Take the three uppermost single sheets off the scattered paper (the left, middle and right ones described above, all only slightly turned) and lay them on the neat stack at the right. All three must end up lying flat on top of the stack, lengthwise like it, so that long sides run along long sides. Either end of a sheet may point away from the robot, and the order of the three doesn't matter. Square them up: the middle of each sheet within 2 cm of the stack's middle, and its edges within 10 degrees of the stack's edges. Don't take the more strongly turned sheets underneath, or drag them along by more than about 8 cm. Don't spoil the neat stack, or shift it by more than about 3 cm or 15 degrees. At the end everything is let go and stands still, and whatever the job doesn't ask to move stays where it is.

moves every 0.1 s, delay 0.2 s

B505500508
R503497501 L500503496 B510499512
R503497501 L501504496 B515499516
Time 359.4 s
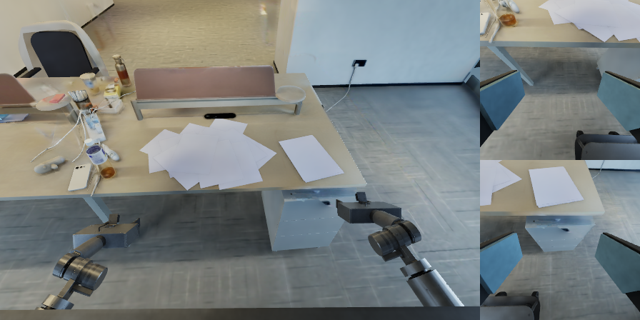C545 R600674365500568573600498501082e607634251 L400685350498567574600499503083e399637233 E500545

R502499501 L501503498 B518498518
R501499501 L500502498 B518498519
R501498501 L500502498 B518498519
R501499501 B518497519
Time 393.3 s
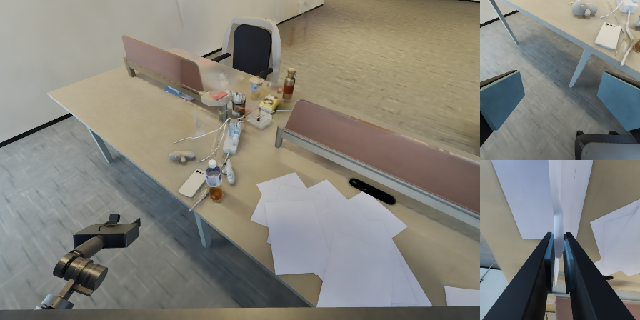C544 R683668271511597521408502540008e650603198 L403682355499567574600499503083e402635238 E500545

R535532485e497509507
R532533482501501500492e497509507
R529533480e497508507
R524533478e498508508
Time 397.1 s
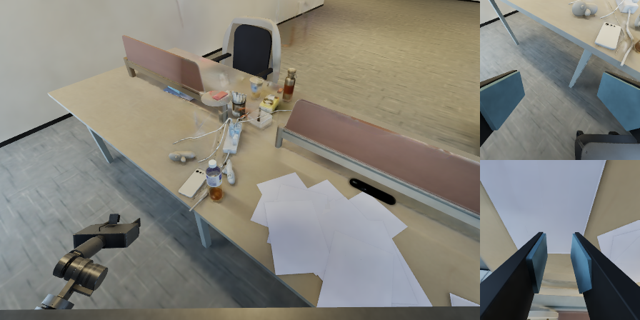C544 R679679264511597523409500542026e636613196 L403682355499567574600499503083e402635238 E500545

R475511532500501503500e506507519
R468512539500500503500e508509524
R463513542499500503500e508509528
R460512543e509508531
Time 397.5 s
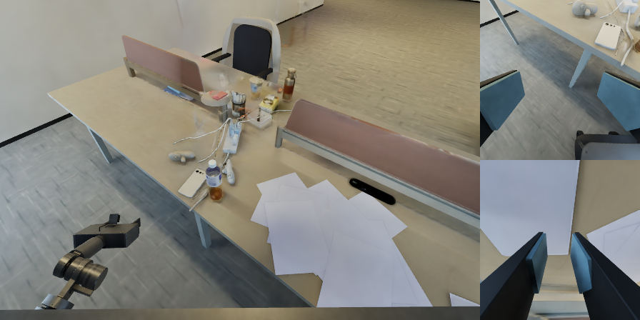C544 R668684277506597522410496543026e638616203 L403682355499567574600499503083e402635238 E500545

R458510542500500501500e508507532
R459509539e508506533
R461507536500500499500e507505534
R464506531500500497500e506503533
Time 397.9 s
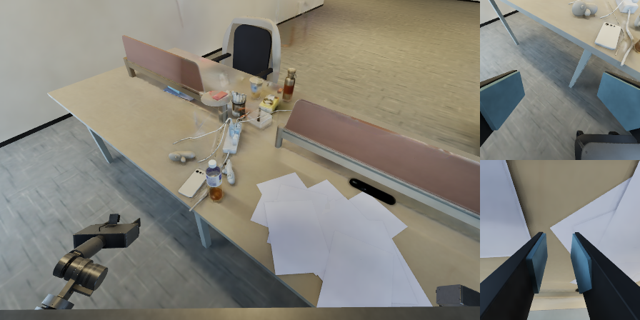C544 R652689293505598521411494545026e641618214 L403682355499567574600499503083e402635238 E500545

R469505526500500497500e505502530
R475504521501500497500e503501526
R480503516501500497500e502500520
R486502511501500498500e502500516
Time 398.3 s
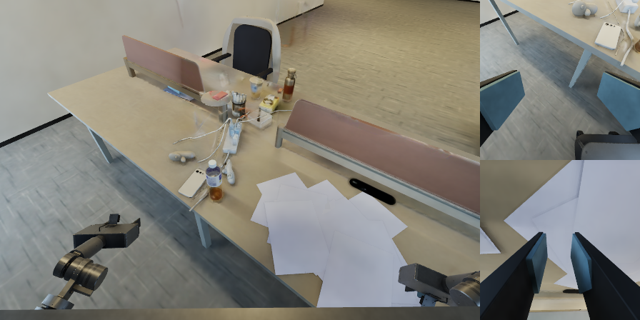C544 R636691306509597522411498546026e644620228 L403682355499567574600499503083e402635238 E500545

R492501507e501499509
R497500502e500500504
hold
hold
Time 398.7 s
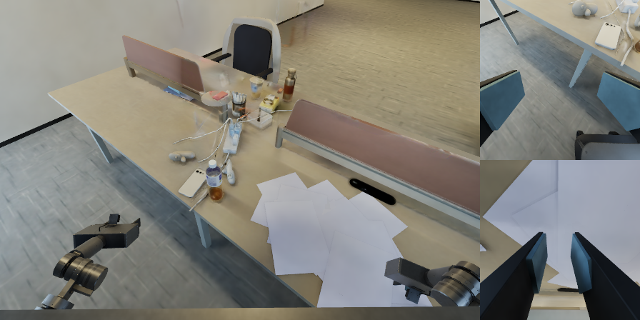C544 R631692309511597523411499546026e644620233 L403682355499567574600499503083e402635238 E500545

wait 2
R501509500e497502501
R501527500e492505500
R501539499e489507500
R501531497e491505501
R500513497e496502501
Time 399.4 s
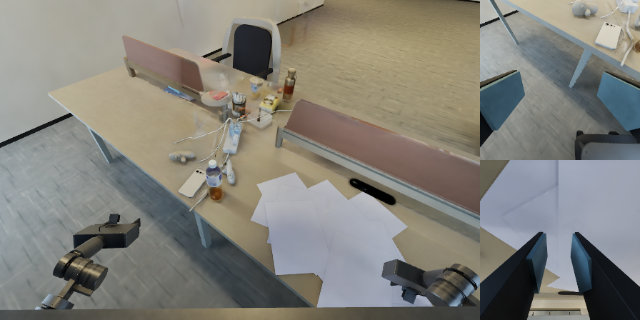C544 R632702310511597524411499546026e642621233 L403682355499567574600499503083e402635238 E500545

R500502499
hold
hold
hold
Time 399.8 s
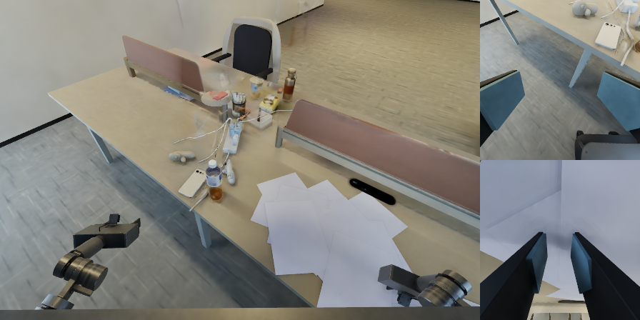C544 R632705309511597523411499546026e641622233 L403682355499567574600499503083e402635238 E500545

R500501500
R499502500500500499500
R499502501
R499502501
R499502501
R499502501
R500503501
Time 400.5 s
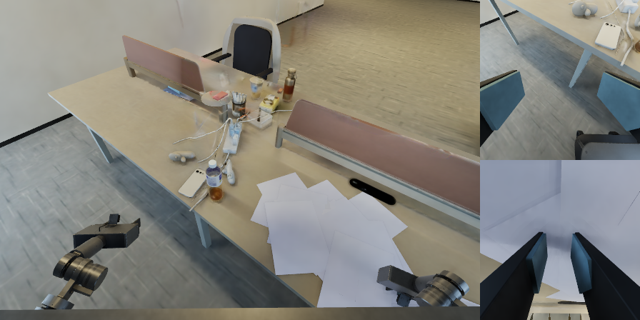C544 R632706309512597523411500546026e640622233 L403682355499567574600499503083e402635238 E500545

R500500500
R500500500
hold
R500500500
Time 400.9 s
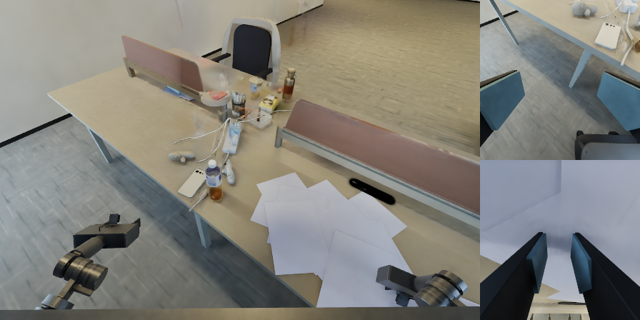C544 R632706310512597523411500545026e640622233 L403682355499567574600499503083e402635238 E500545

R500499499
R499498499
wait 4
R500500500500500500474
R500500500500500500474
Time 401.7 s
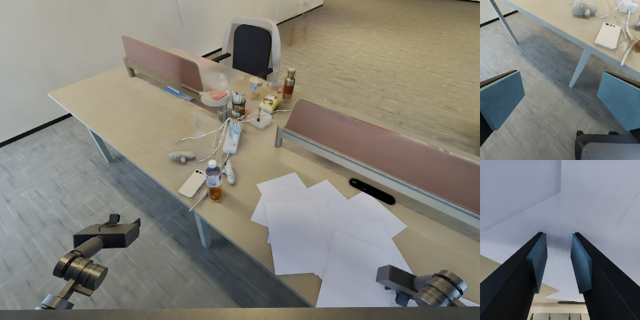C544 R632706310512597523411500546026e640622233 L403682355499567574600499503083e402635238 E500545

R500500500500500500490
R500500500500500500492
R500500500500500500492
R500500500500500500492
